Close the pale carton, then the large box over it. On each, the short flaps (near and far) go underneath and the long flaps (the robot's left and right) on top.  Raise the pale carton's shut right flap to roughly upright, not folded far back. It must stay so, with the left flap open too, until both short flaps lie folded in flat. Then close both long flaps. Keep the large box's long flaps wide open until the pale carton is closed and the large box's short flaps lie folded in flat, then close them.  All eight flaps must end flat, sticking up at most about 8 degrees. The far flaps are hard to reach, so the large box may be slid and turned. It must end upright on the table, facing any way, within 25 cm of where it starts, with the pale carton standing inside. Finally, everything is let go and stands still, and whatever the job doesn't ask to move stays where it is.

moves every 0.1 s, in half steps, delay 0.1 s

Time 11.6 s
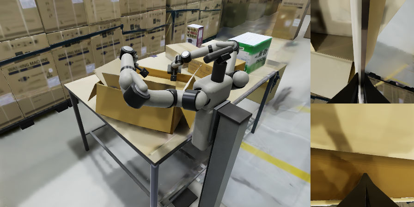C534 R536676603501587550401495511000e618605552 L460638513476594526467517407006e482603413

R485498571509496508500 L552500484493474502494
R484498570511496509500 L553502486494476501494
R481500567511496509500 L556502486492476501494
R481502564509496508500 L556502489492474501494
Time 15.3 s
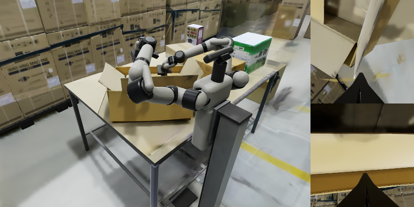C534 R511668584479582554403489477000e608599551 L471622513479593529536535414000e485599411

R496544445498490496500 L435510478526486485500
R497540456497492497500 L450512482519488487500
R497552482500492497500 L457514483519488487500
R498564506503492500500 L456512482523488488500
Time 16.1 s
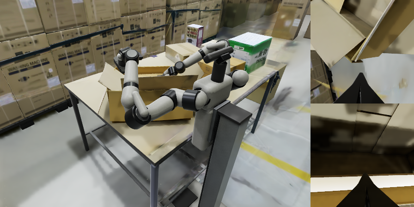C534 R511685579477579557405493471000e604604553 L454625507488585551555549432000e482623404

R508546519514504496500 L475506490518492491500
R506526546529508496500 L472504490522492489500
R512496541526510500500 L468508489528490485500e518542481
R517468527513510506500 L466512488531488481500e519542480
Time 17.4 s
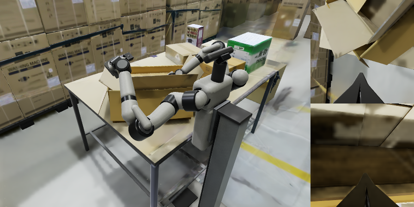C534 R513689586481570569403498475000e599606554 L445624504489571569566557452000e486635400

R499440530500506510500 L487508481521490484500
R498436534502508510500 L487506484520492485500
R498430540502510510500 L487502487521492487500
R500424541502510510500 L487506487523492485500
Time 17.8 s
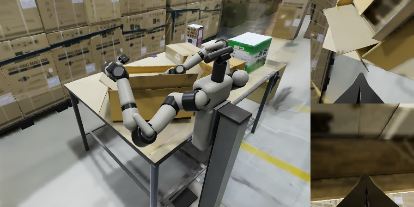C534 R513681589479569569403493477000e603604553 L442625501491562578574557464000e488642398

R503420547501510511500e532490495 L486508489524492483500
R506422549500512510500e532494495 L484512492524492483500
R508444540499510507500 L487510494519494487500
R508450538496508507500 L488508495519496487500e514516493
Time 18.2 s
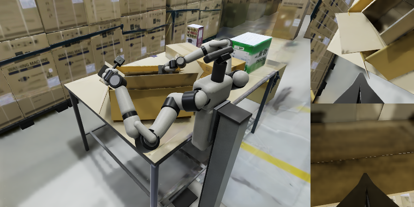C534 R513667597478567571402487482000e608601552 L439626499492549587581554477000e491649397

R508450540494506508500 L487506497521494487500e514516493
R506440549497506510500 L484512494519494487500
R508446553497506510500 L486508499521496487500
R509458554495504509500 L483508502526494485500
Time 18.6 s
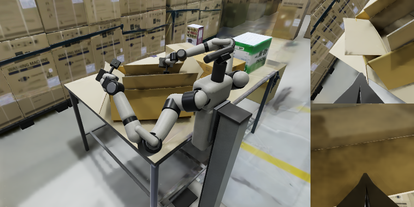C534 R515657605478568570402483487000e611600552 L436627498492538592586549488000e494653396

R511462553495504509500 L483506499523494485500
R511466556495504512500 L482502503521496487500
R512470561495504512500 L478502508524496486500
R513476560495506512500 L481502508520496488500
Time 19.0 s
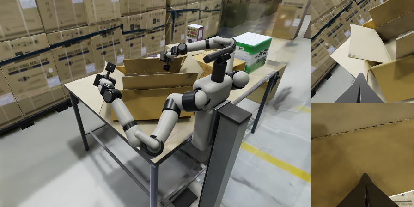C534 R517650616476568569403476490000e613600552 L432629499491524597591541498000e495658397

R516488560495504512500 L474500510519498487500
R517500561493502512500 L468496517517498486500
R522508562491504511500 L469500519514498486500
R520512561494504511500 L473496520513500487500
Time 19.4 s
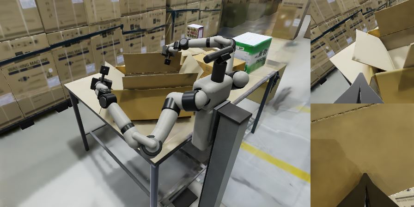C534 R520645629472567569406467494000e613602552 L427631501491513599595530505000e494659400

R518516559494502511500 L472496521513500487500
R531506523485500509500 L466502526511500483500
R538494482478498508500 L466500529511500483500
R541474456475496508500 L469502529507502485500
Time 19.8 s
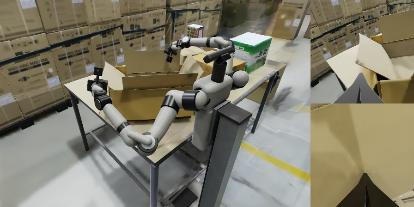C534 R525646636468570564408461497000e614604553 L420633506491506599598518508000e490658403

R541458451478494508500 L476502526506502487500
R540458448479494506500 L476504526506502487500
R545460449479494506500 L480506525503504487500
R549464453479494506500 L481508523500504487500
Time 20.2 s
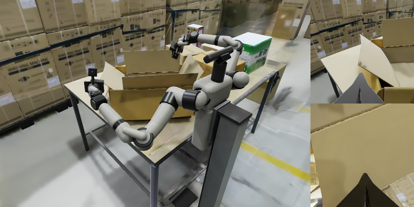C534 R534641627465578552409458501000e625604551 L414636511493504600600507507000e486655407

R553466455481496508500 L485506521500506487500
R531478471488498505500 L493500515501504493500
R536484475489496504500 L494504513499504492500
R551486470486494504500 L493514518496506489500e485474511
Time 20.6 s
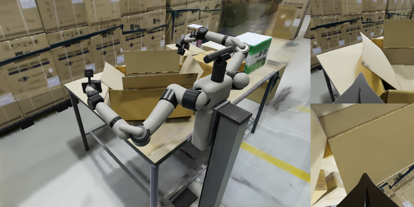C534 R543636621461582543411456504000e634608548 L411638514494504600600499506000e483652410

R567480469484496507500 L490522518494508485500e482472516
R542486480491498505500 L495506509496506492500
R539494481491496505500 L495500509498504493500
R553502476486494504500 L496516515496506489500
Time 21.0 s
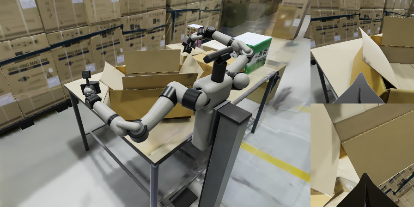C534 R553634616459584535411454507000e641614546 L409642516497508600600492504000e480648413

R572500479484496507500 L492528516494506485500
R546498489491500505500 L497514510498506490500
R545504493492500506500 L497510510496506492500
R553514489488498505500 L496522515495506488500
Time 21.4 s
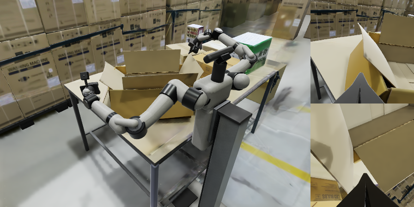C534 R564635613457586527412453509000e646621543 L407646519501510599599483501000e479646416

R567524488484498507500 L494534516493506484500
R545516496489500507500 L498518512496504492500
R534534494489500507500 L499516514496504492500
R533548491486498507500 L498526519493506486500
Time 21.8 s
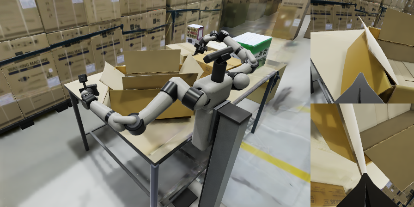C534 R573638611454586520414451512000e649629541 L405652521503514599597475500000e477645421

R540556492484500507500 L499532520491506485500
R532546495486500507500 L500520518495506491500
R514534493489500507500 L504510524496506492500
R502528494491500505500 L506510528495504493500
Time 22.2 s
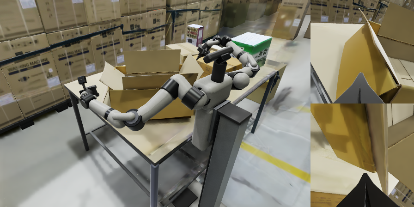C534 R579646610451586513416449516000e651634539 L404658524507518598594467499000e476644426

R498528493489500504500 L510510529495504493500
R498524493492500504500 L507508524497504495500
R498518496493500505500 L504508517498504496500
R498516496493500505500 L507508516498504496500
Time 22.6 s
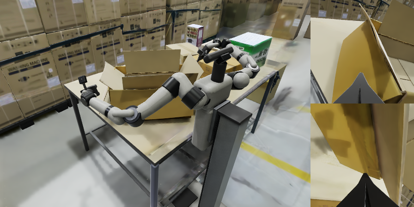C534 R579651609450586509416449519000e652635538 L405660528509520598593463499000e475643431

R498516496495500503500 L507508516495504496500
R500514497495500503500 L507506516495502496500
R498516496495500503500 L507504516498502496500
R500512497495500503500 L505502509
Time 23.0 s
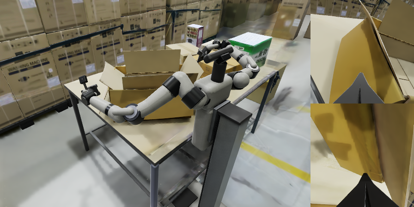C534 R579653608449586506417448520000e652636538 L405661531511521597592460499000e475642434

R500506500 L505506504
hold
hold
hold
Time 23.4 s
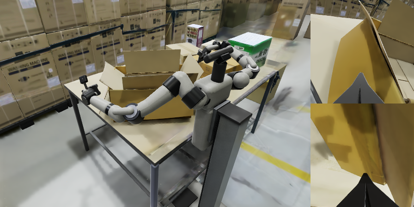C534 R579655608448585505417448521000e652636538 L405661532511521597591460499000e475642435

hold
hold
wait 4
R490502502497502503500 L506502531496502499500
R481502508496502505500 L513506560493502496500
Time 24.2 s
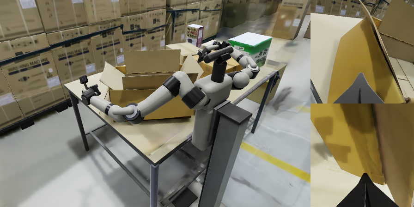C534 R579655608447585505418447522000e652636538 L405663532511523597591459499000e475642436

R486502507 L517496555
R484496507497504503500 L508490556498498499500
R478494508495506506500 L497496560494494498500
R483496504496504505500 L500496550
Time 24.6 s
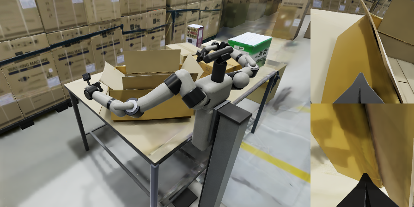C534 R575656609444583503420445524000e651634539 L407664542512526596590457501000e474639445

R472490503496502502500 L523476545496504499500
R452482502495504503500 L526466532490508502500
R435478501495504503500 L535448524486512504500
R430476497496502502500 L547436515483516504500
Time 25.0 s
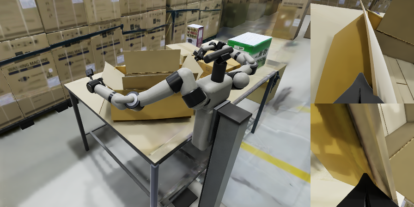C534 R569655610442581501422444529000e649630542 L411661549515533593590456501000e475634451

R438482493497500500500 L545446506483514504500
R441488493497502500500 L546446507482512506500
R438494490494504501500 L551450511479512506500
R442498488 L553454515481510508500
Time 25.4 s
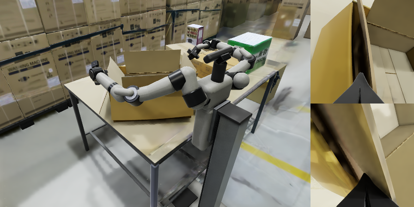C534 R557652610440580499424444532000e645622545 L422652551523546586590457498000e474627452

R443506487496502499500 L557458519482510509500e504472511
R442514488493504499500 L566468518478512508500
R446520487493504499500 L560478516478510508500
R453522487494504498500 L566480518481512508500
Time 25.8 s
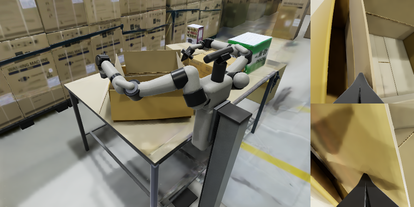C534 R546653608440580498425444536000e639616548 L433647554528559575592460498000e475620453

R455524489494504498500 L570488519481514508500
R458526488495502496500 L567494516484512507500
R462526489495504496500 L568502518484512507500e508492519
R465526492497506497500e478498508 L570510516482514506500
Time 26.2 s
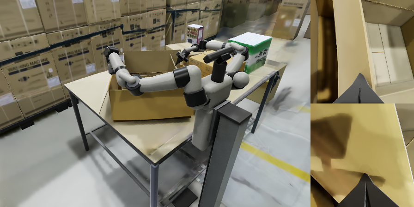C534 R538657606440580496426446540000e634612550 L447646556531570564593464495000e477616457

R468522492497504497500e481502508 L567516516482514506500
R469526490497504497500 L567520516483514504500
R471530494497506497500 L567526514484514507500
R473528496497504497500 L564528514485514506500
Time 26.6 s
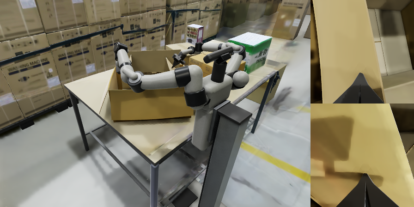C534 R532662605441581496427448544000e630612551 L459650558532580551594467492000e479614461

R474530491495504496500 L559538513485514506500
R475530495497506497500 L551544511484514507500e518486528
R477530497497506497500 L549546509484514507500e520484529
R480534496498504496500 L544546510486512507500
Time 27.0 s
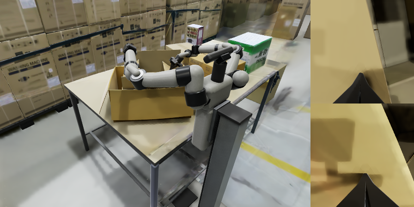C534 R527668604442581496427451548000e625611553 L470660559533587536594470487000e482613467

R481536498498506496500 L538550511486512507500
R484534497498506496500 L535558508484512507500
R485540496498506496500e472490506 L527562504485510509500
R487546497498506496500e469490506 L523562503487510510500
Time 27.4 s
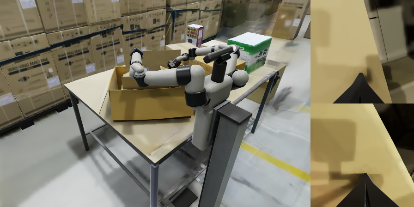C534 R523675603443582496428453551000e621612554 L477671560531592524595473483000e485613473

R493544496498506496500 L517558501488508508500
R492546494497506495500 L509562495484508510500
R497558495496508492500 L504562493483510512500e530498535
R497530500496508492500 L507524498494510508500e517488517
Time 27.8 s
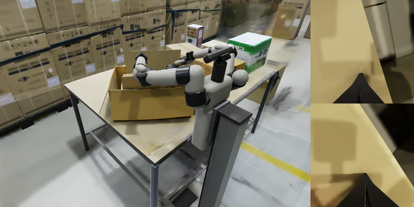C534 R522684602446584497429456555000e617611555 L479683558524596511596478481000e488615477

R498488509495510493500e478474498 L508476509506510502500
R503438528497510497500e489458494 L496424505516506500500
R507408539500508497500 L484404492517502498500
R511392546501510498500 L475388480518498497500
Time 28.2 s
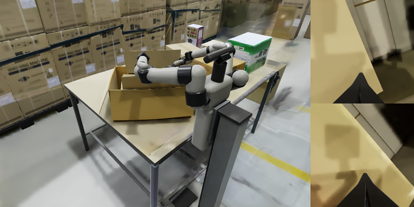C534 R522682604449586497431461561000e614608555 L480679558523597512595480475000e489611476

R519392547500510500500 L472384474518498497500
R526398550500512500500 L475386464517498496500
R528398551502512501500 L478388458515498497500
R529398553503514500500 L479392447514500499500
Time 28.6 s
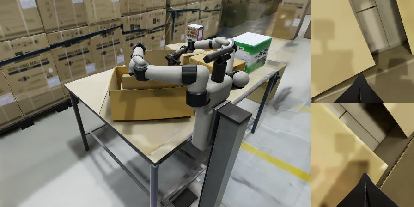C534 R526663613449586500435462565000e615602553 L475658552524595522595482473000e485601464

R532396555503516500500 L483396442514500499500
R537400559504516501500e505488494 L485406430513500497500
R538406560506516502500e500492497 L487412422511500496500
R534426556506516502500 L492436421505500497500
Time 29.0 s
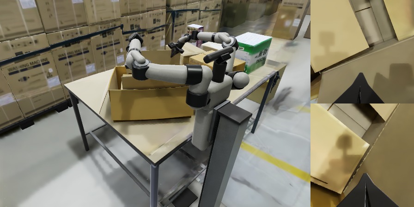C534 R532644625449586507442459571000e615598552 L473639540525592529594483472000e485592448

R532446552506516499500 L494454425
R527454546504516498500 L499472429501502498500
R514472524501510498500 L500484456
R514490533504512498500 L500502456498502496500
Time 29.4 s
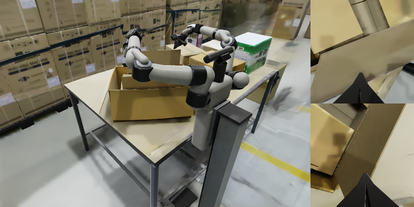C534 R538632635448584516450455574000e613598552 L471631526526592530594483472000e487586434

R517502542504514498500 L506522448494506495500
R522502552504518498500 L506526440493506496500
R513502534503512500500 L498512459
R502514520501508498500 L502516481499504502500
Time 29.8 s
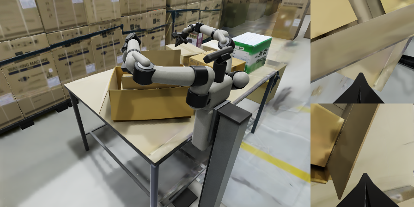C534 R541631643451584523457454577000e609599553 L472635516529592525593479470000e489586427

R499522517500508497500 L505526494
R502526517500510497500 L505532497497504500500
R501522514500508497500 L501528496497502500500
R500516510500506497500e495518506 L503522497
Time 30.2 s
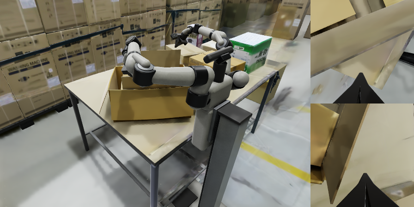C534 R541635646453584526460453579000e607601554 L473639514529593523593479468000e489586425

R498514509e495518506 L501518498499504502500
R501514508500504497500 L501516498
R506516508 L501518498
R502514507498504499500 L501518498
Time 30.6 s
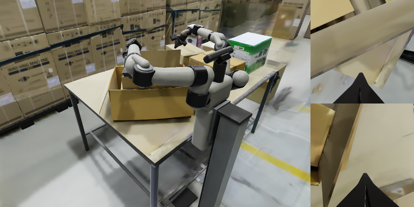C534 R540637648454584528462453579000e605604554 L474642513529593521592479467000e488587425

R502510507 L500514497500502500500
R502506504 L501508498
hold
hold
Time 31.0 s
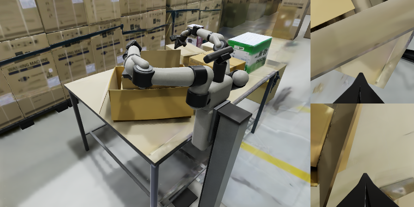C534 R540638649454584528463453580000e604605555 L473644513528594520592479467000e488588425

hold
hold
hold
hold
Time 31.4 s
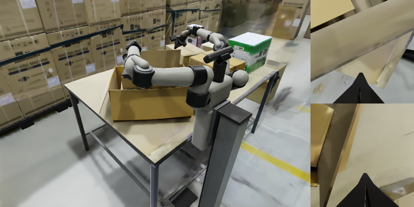C534 R540638649454584528463453580000e604605555 L473644513529594521592479467000e488588425

hold
hold
R496522489494502498500 L497506526503500503500
R492544481487504494500 L492514550505500504500
R487542463482500493500 L497508573506502505500
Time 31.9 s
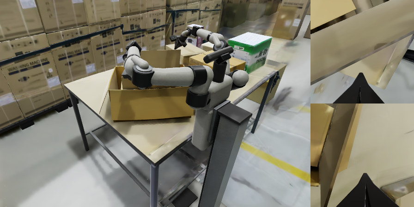C534 R541640649456586527464456582000e604605555 L473645515527594521592481466000e487588427

R484524453484496494500 L500498578506502505500
R489508463490496497500 L501494558505500504500
R489496463491496498500 L501500558503500503500
R489498454488494498500 L499500567506498502500
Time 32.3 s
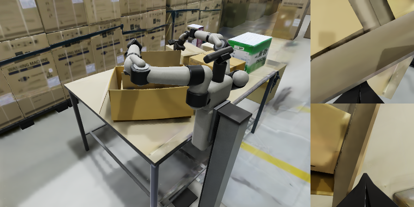C534 R539646642459590518462466586000e605603554 L473646528526593524592483464000e484591437

R484502448487494497500 L501500574509500502500e487528557
R485506449488494498500 L507508573508500499500e487534557
R485510446488494498500e527496496 L504518573507496498500
R485512446489496501500e527500496 L504522571505496497500
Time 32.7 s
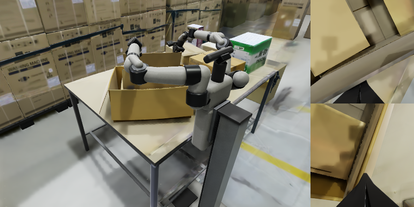C534 R536648632461592508458474587000e607600553 L473646541526592530592486464000e482596447

R489522447489496501500 L508524569507496495500
R493534445489496501500 L508526572509496495500
R491530448490496502500 L509530567509496495500
R487530450491496505500 L512538561509496495500
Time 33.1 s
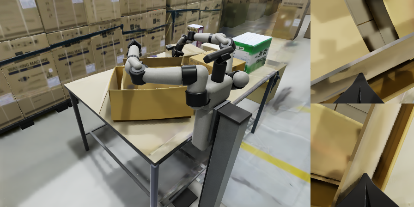C534 R534655621461592499456483588000e612601553 L473651554528589535593484467000e482603457

R485536449492496506500 L508542559511494493500
R488542449492496506500 L509544554510494490500
R490550453492498506500 L510550547509494489500
R492558460492500506500 L512554541509494489500
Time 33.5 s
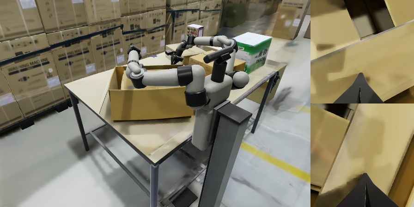C534 R532662611458591493454486588000e616603553 L474660565530586542594483470000e481611464

R493562461492500506500 L512554539507494488500
R494568466493500505500 L510560532509494486500e499564517
R492568472496502507500 L508564528509492486500e498568512
R493560476498502506500 L503562518505492491500
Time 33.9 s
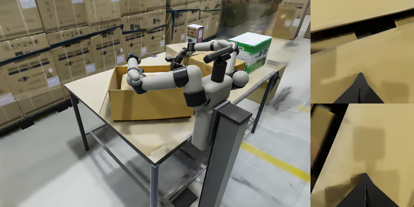C534 R531674605455589490456488589000e619607553 L475670571534580549593476473000e481621467

R497556479496502507500 L507556514506494489500
R494550485498502509500 L501546514509492486500
R499512489497502513500 L492510506511490480500
R506474489494502513500 L491478498512490476500
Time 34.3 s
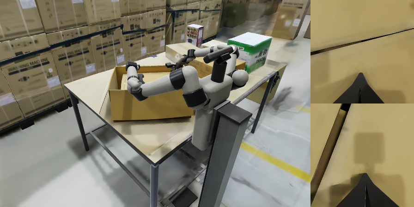C534 R531684603451587490459488590000e621612554 L476680574538575554592470476000e481630467

R528436494493502515500e550488484 L467440483515488479500
R545404506494502516500e563486477 L447422470517488480500
R560390516495504519500 L432422454514488480500
R570400516496502517500 L429428444514490480500
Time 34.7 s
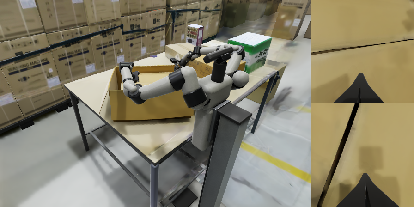C534 R538673603443581486462490592000e631613551 L469669570544562565589459479000e478631461

R573432516494504513500 L437442448511492483500e484500453
R564452511495504512500 L443456453510492488500e489504463
R558462509495502512500 L453468456506494489500
R536472506498500509500 L472484471504496493500
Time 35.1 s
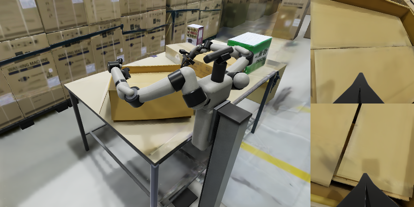C534 R551660606436575484465491593000e643619546 L457657561546552572586452480000e475630452

R540480507498502509500 L465476471506496492500
R554482511498504509500 L457472462510494490500
R567480514497506513500 L441472452509492489500
R544488510498504509500 L457486464505494494500
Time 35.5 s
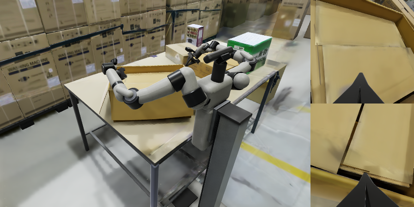C534 R561657607432571482467492594000e648627543 L450653554547546575583449480000e474629447

R545498508498506509500 L461488468507496495500
R557508506498504509500 L457486462509496492500
R570516509495506512500 L442484447510492490500
R548514508496506507500 L457492462505492494500e498510480
